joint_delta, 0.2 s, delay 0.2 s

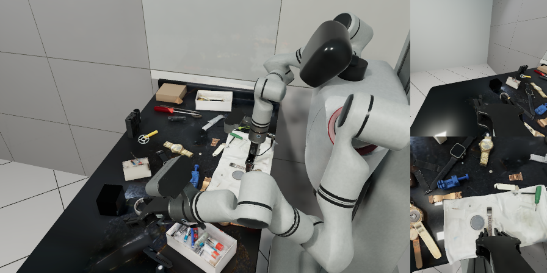R joints 46 110 -134 -106 -139 -103 272, 224 -91 17, 9 -2 -100, -18 -98 0, 25. L joints -10 -112 45 115 128 89 -150, 432 332 216, 80 -21 -56, -26 -97 0, 63. Camera 154 758 804, 21 -76 -61, -97 -26 -1

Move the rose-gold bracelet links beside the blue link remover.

R521480562472544451522501
